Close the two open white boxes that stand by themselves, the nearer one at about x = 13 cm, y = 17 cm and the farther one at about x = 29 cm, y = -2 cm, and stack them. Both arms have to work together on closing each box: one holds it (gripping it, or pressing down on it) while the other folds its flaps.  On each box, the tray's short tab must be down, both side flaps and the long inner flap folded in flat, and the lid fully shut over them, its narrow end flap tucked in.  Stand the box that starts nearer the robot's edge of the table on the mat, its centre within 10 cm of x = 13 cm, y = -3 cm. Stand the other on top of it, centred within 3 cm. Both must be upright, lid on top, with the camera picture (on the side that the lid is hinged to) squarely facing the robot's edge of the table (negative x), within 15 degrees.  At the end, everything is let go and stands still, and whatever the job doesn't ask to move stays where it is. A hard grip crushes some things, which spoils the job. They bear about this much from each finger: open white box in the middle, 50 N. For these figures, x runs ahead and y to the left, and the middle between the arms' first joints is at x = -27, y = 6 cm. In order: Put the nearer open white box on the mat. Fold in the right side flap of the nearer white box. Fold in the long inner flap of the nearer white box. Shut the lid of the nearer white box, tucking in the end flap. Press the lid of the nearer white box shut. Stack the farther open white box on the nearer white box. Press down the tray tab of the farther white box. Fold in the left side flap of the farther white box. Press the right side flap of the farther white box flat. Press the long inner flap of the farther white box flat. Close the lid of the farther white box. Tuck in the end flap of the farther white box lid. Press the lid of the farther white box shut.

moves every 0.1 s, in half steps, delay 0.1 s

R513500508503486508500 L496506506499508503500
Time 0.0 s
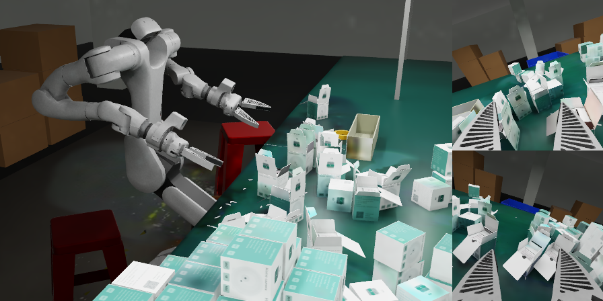C520 R493654630588536470481470407119e348618702 L538648748589532467458529414118e422591846

R527500516504472518500 L491512512496516506500
R536492519506466517500 L484522521494516508500e429462487
R541486519505466515500 L485524522494514508500e427480479
R543486521505466515500 L493516528496514506500
R545486520504466516500 L492514524496516506500
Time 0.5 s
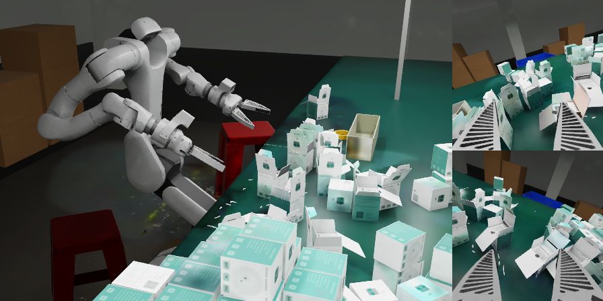C520 R498655634586551495509474404119e359639679 L536651750582534454445524420118e412585844

R543488514504466518500 L488516521494516506500e460500483
R541488513504466518500 L488518519494516506500e457518479
R541488513502468516500 L496510525493514505500
R539490514502468518500 L495508523493516505500
R538492518501466521500e592444359 L492512520495516504500e486528490
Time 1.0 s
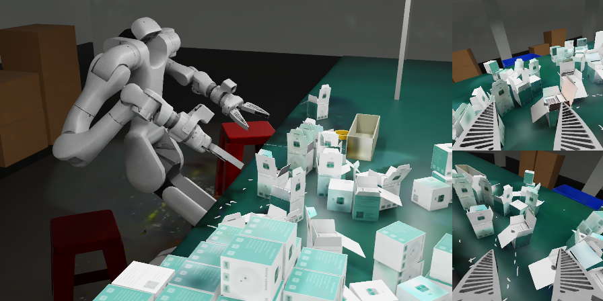C520 R507655640573564523542484410119e385646637 L532655754571536440432517429118e405584842

R542490517500468519500e590430372 L493512515495518504500e485542486
R545490520497470520500 L499510522495516504500
R548488527495470521500 L497512522493516505500
R550482533492478518500 L495508515495514504500e502538495
R551478537490486512500 L496506512497512503500e496544489
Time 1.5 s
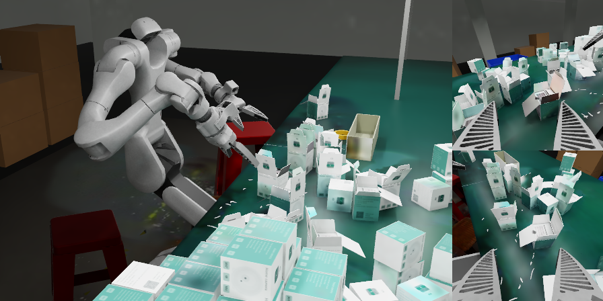C520 R515657652548577543568498427119e409631611 L529659758559537428420510440118e406589841

R548474538491488510500e591384433 L501506515497510503500
R549476531486496507500e588366439 L499508515497510503500
R553472534480500505500e601364455 L497506510496512501500e515526499
R556470544480500505500e614360474 L496506508496512501500e514530497
R551464524483500500500e586394486 L503502508498506501500
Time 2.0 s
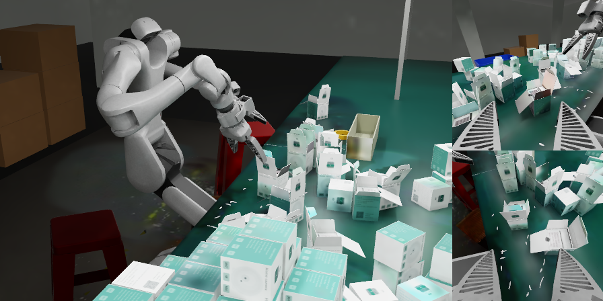C520 R521660667532585542575504434119e431609600 L527661761549536421414505449118e408596841

R556458531482500498500e595402504 L501502508498506501500
R558460549485498499500 L497504510497510503500
R556468561486496503500 L497504510497512503500
R534480543490496501500 L500502506498508501500e516514503
R534480543490496501500 L500502506496508501500e516514503
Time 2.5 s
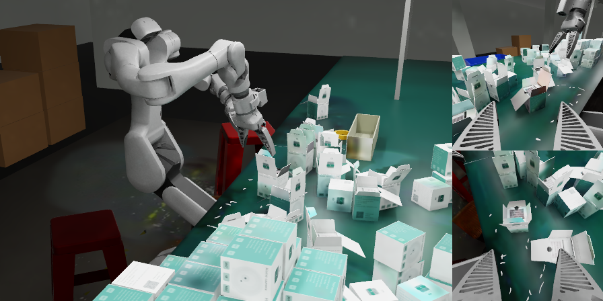C520 R529657678527591531576500435119e455590604 L526663763542536417410502456118e412599842

R527496556488496508500e580442556 L496504508496510501500
R535490568486496509500 L496504508496512501500
R533482550492496501500 L498502505496508501500
R526490548491496503500
R524502555487496511500e559442581 L501496497e512482509
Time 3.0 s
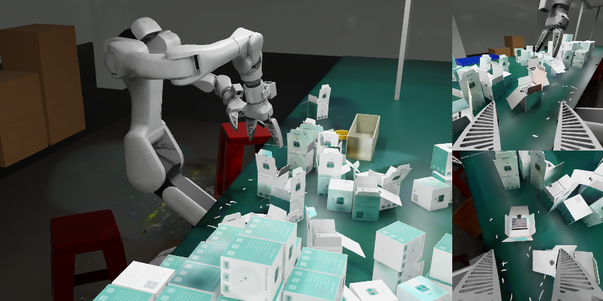C520 R536656690520595524577499437119e471579617 L525665765535535413408499462118e417601843

R531496570486494509500e564434602 L501496497e512478510
R530484553492496503500
R528498549492496503500
R529518551489498506500
R523522558490496508500e531476604
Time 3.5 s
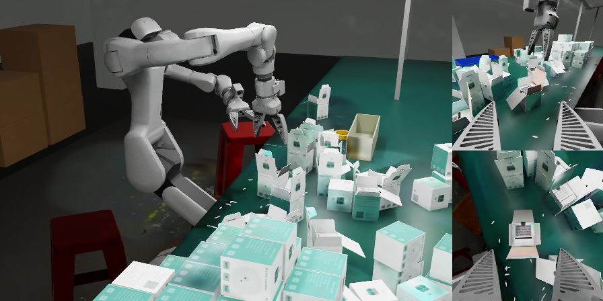C520 R542657703512598516579500439119e483570636 L525664765535534413407499462118e418599844

R521532548493496505500e519486582
R526536542496498499500
R520540533 Le504486505
R510528522 Le504486505
R505526513e500488517
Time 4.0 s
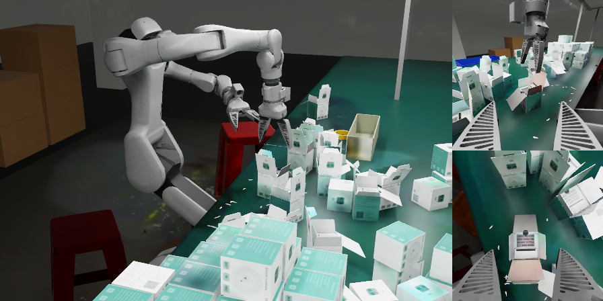C520 R546666713509599511580499440119e487570653 L525664765535534413407499462118e419598844

R508528510e499482515
R514514516
R509512514
R503514509
R503516508e500488513
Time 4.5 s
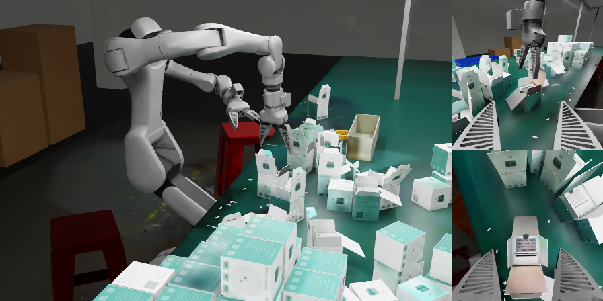C520 R548671715509599511580499440119e487569656 L525664765535534413407499462118e419598845

R504514505e498482513
R510500511
R507502508
R504506505
R503508503
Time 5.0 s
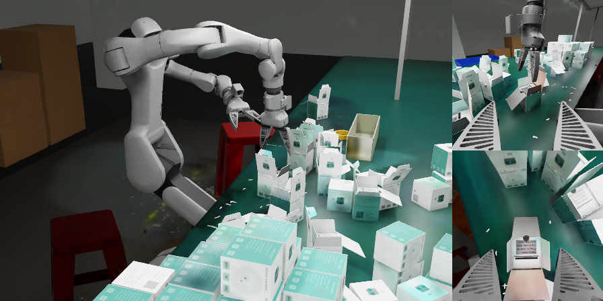C520 R548674715509599511580499440119e487568658 L525664765535534413407499462118e419597845

R501506504
R501504502e501494508
Re500492506
R502496506
R502498506
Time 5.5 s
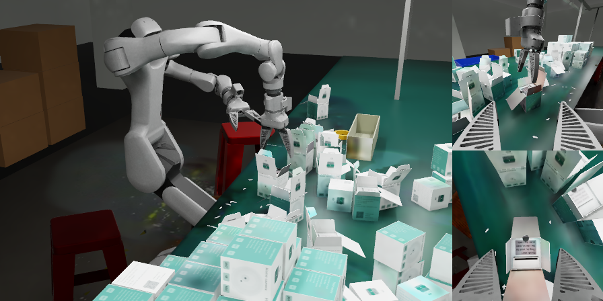C520 R548675715509599511580499440119e487568658 L525664765535534413407499462118e419597845

hold
hold
hold
hold
hold
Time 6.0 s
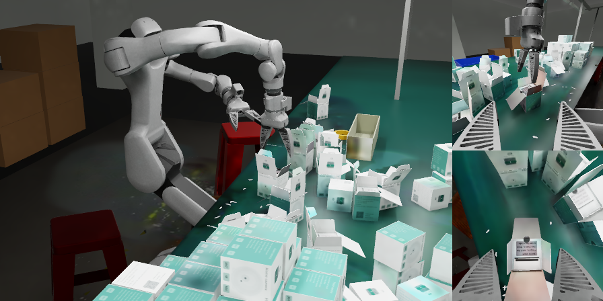C520 R548675716509599511580500440119e487568658 L525664765535534413407499462118e419597845

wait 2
R499528492
R501558485
R498574482
R497554491
R495536498
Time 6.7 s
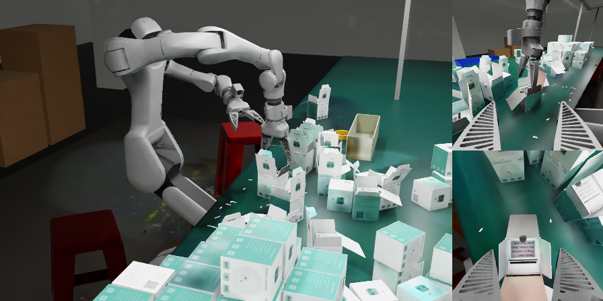C520 R549685714509599511580499440119e488572657 L525664765535534413407499462118e419597845

R497518499
R499510498
R496498501498500501495
R493490505498500501495
R491494503498500501491
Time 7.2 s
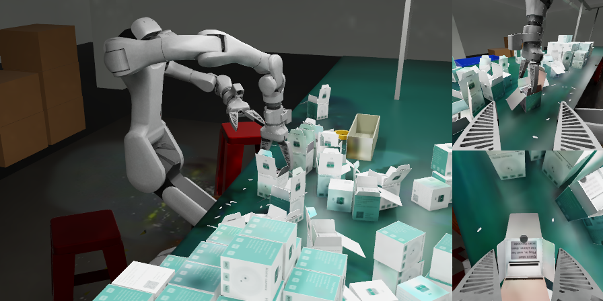C520 R549687714509599511580500440115e488575657 L525664765535534413407499462118e419597845

R491500503500500500491
R492522501501500502510
R496536501501500502514
R496542501500500500509
R494532502
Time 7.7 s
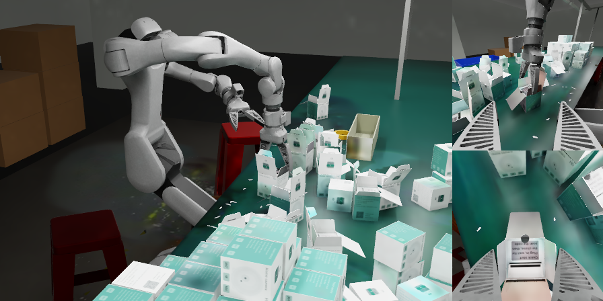C520 R548690714509599511580500440118e488576657 L525664765535534413407499462118e419597845

R496528499
R497524499
R497522499
R498518501e499524503
R499518498e499524503
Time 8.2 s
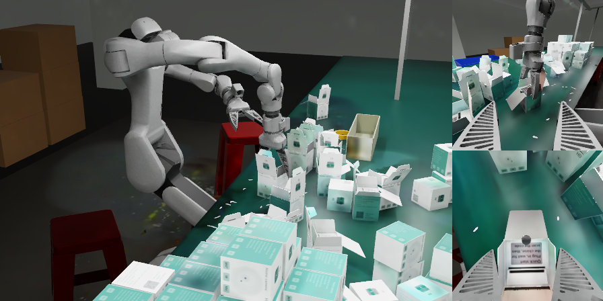C520 R548696715509599512580500440119e488580657 L525664765535534413407499462118e419597845

R494516496
R496514495
R496514495
R496514495
R499510496498500501495
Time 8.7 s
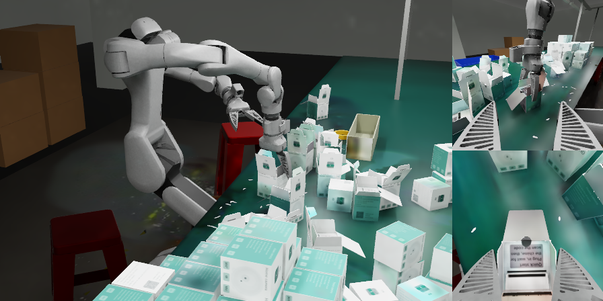C520 R547698715509599512580500440119e487583658 L525664765535534413407499462118e419597845

R497506499498500501495
R496506499499500503491
R494506496501500502491
R494506494498500501491
R497502499500500500491
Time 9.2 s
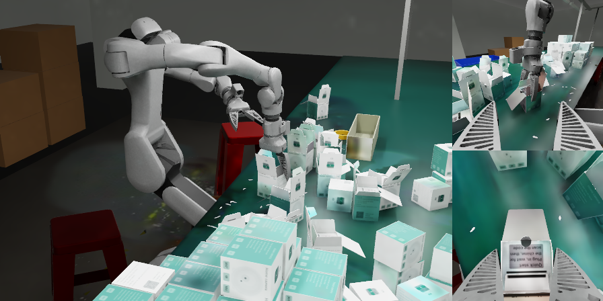C520 R548699714509599511580500440105e487583658 L525664765535534413407499462118e419597845

R497500503500500500491
R498500501500500500491
R498500501500500500491
R498500501500500500495
R498500501500500500495
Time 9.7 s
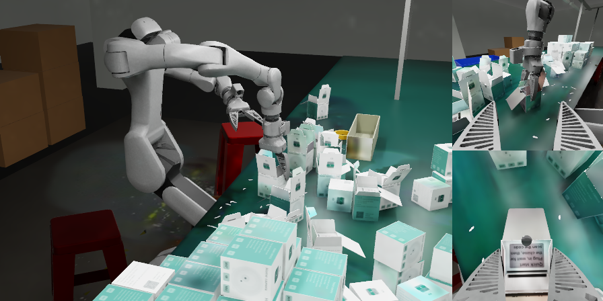C520 R547699714509599511580499440096e487584658 L525664765535534413407499462118e419597845

R500500500501500502495
R500500500501500502506
R503502497
R501502497
hold
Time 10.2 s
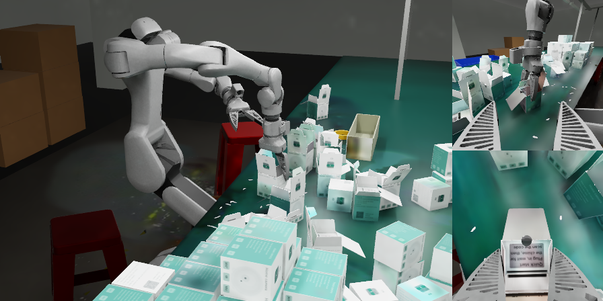C520 R547699715508599511580500440096e487583657 L525664765535534413407499462118e420598845

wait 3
R491478486499506498500 L492510473498506501500
R479454476499512498500 L483522447496512499500
R485458482500510500500 L490514461497508497500
R479470471500516500500 L496510465497508497500
R460470465500524500500 L489518457497510499500e530514502
R462472460500524500500 L489516457497510499500e533512503
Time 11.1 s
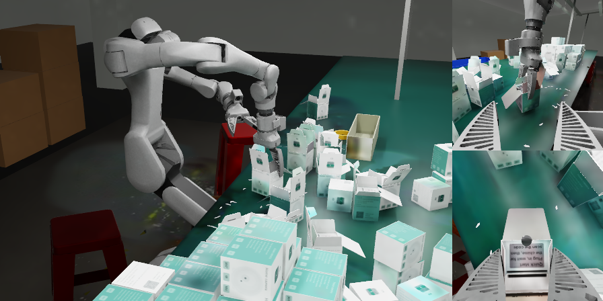C520 R540693710509599509572500431096e486579648 L522668755529531409405497469118e424602844

R468470463503524497500 L489518457497510497500
R462468460503528497500 L489520453497512497500
R467470461502526499500 L493514458497510497500
R469472460501526497500 L493514456497512497500
R463474456501530497500 L488520449497512497500
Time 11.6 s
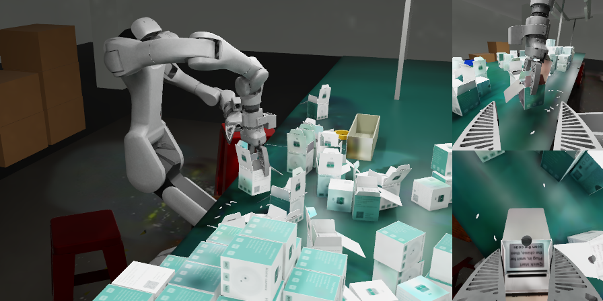C520 R528687699511599507556500417096e481573632 L518673743521527406403496478118e431607844

R470478464501526497500 L493514458497510497500
R475480460501526497500 L493514456497510497500e538520493
R467482455501530497500 L488520449497514497500e543524491
R476486462503526497500 L494514460497510497500
R478490461503526497500 L496512459497510497500
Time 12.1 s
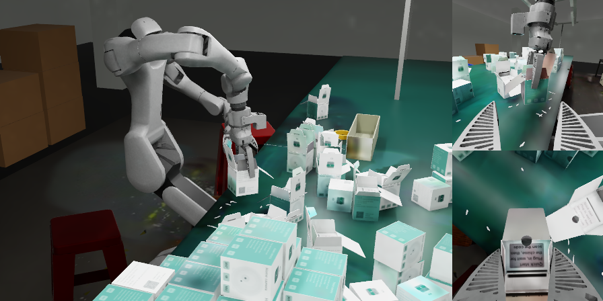C520 R517683688512599504535499406096e472567619 L514678731511523403401496487118e440613841

R469494449502532499500e459460464 L487520447495512498500
R478494461502526499500e469452479 L494512460497510497500
R492490465502526495500 L498510458496510495500
R481498454501530496500 L487520447495512498500
R484500461501524497500 L496512459495510498500e536524481
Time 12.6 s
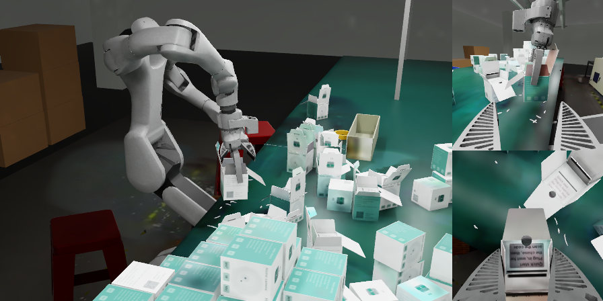C520 R508684677513599501513499401096e463561610 L510683720502519402400495497118e446621837

R486504460503526497500e467476480 L500512458496510495500e539524480
R479510448501532497500e460474476 L494518449494510496500
R494500464501524496500 L498512458497508497500
R492504460501524497500 L497512456497508497500
R481512447501530497500 L489522446495512498500
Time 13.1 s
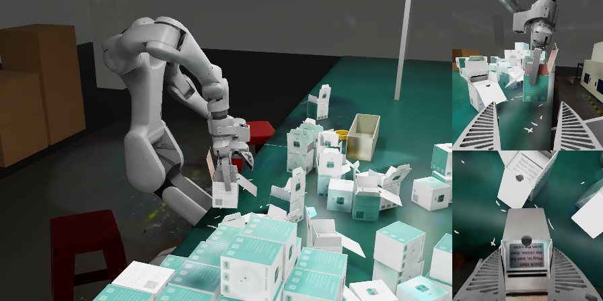C520 R502686666513599498491499400096e454559604 L507688709494515401400497505118e454629831

R488510460501526497500e467486484 L495516457495510498500e538524469
R504520482502512495500e496488501 L501514455495508498500e544522467
R515534495502504495500 L498524448495510498500
R514524497 L501514461495506498500
R509528501 L502512463496506495500
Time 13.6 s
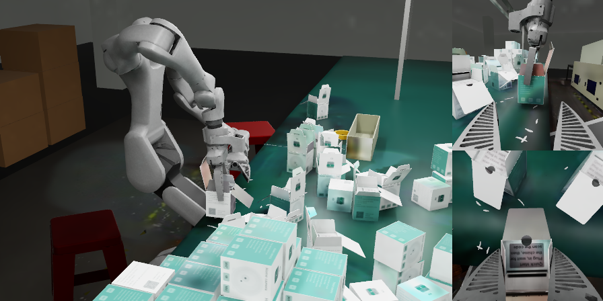C520 R498692659513599497478500402096e449560601 L504694697485511402401497514118e463637822

R511532500e520506510 L491522458497508497500e537520461
R509532501e521506512 L495520457495508498500e543518459
R513516500 L511504477
R511508500 L508500480497504499500
R511504500 L498508477
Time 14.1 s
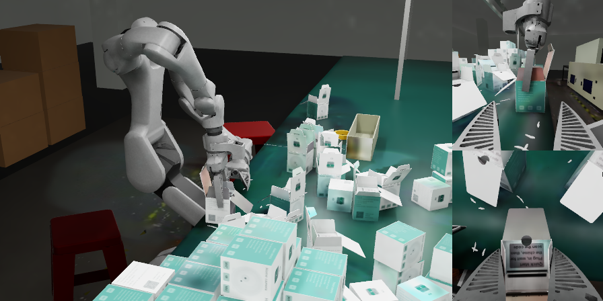C520 R498698659513599497478500403096e452561603 L502699690480509402402498520118e469641814

R513504500 L498508477497504499500
R513504500e511492507 L496508482e529502479
R511502500e512490509 L496506484e530498483
R515500499 L510502492499502498500
R515500499 L507502491
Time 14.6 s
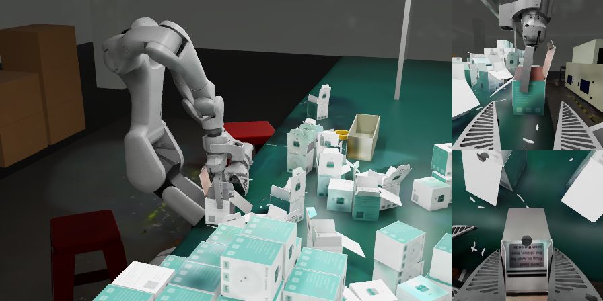C520 R497699659512599497478500402096e453561603 L501701685478508403403498522118e473642809

R513500500 L502500489
R513500500 L498502488497502499500
R513500500 L496504489e522500484
R513500500 L499500492e522494490
R513500500 L511496500
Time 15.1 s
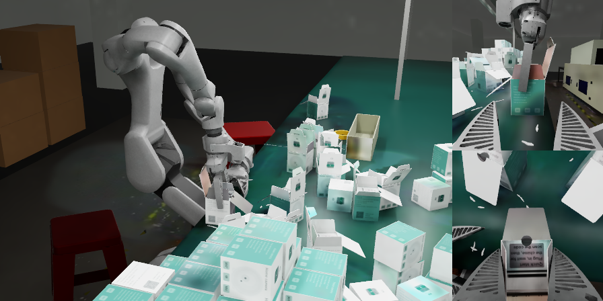C520 R497699659512599497478500402096e454561604 L500703683476507403403498524118e476643806

R513500500 L508496499
R513500500 L502498499
R513500500
R513500500
R513500500
R513500500
R513500500
R513500500
R513500500
R513500500
R513500500
R513500500
R513500500501502497524
R513500500501502497524
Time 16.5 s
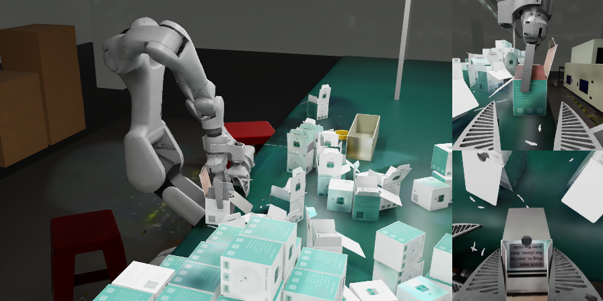C520 R497699659513599497478500402101e454561604 L501702683476507403403499524118e477642806

R510500499499502498515
R506500500
hold
hold
hold
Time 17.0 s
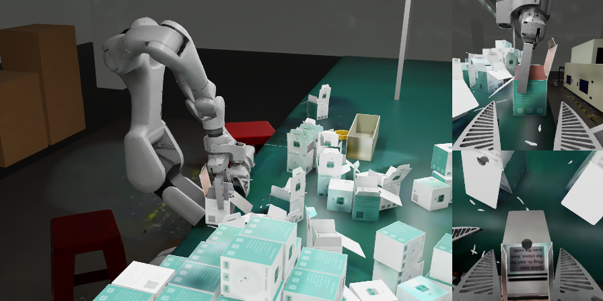C520 R499699659513599497477500403118e454560604 L501702683476507403403499524118e477642806

R506470500501496496500
R510442499499492492500
R511430496499488492500
R514440493499476492495 L493500486
R519452489499466492495 L485498469500496500500e500500500
R519462489500462494493 L478502461
